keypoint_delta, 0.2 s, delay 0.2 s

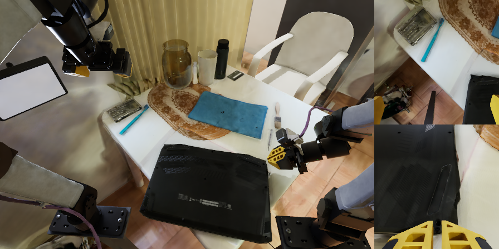R 249 538 333, -84 53 11, 17 5 98, 3. L -221 278 442, 1 89 45, 100 2 -4, 93. Camera 592, -2 74 67, 100 3 0

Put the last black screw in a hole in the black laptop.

R492504500500500509499498500 L500500500504500500495500500
